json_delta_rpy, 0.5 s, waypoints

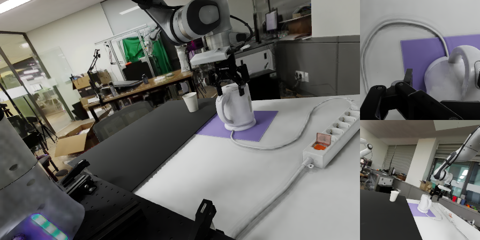R 611 -133 178, -1 1 -100, 15 99 0, 88. Camera 26 -420 391, 66 66 -36, 58 -76 -30

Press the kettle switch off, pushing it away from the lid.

{"arm": {"position": {"x": -11.0, "y": 3.8, "z": -1.8}, "rotation": {"roll": 0.1, "pitch": -0.1, "yaw": 0.1}, "grip": 0.99}}
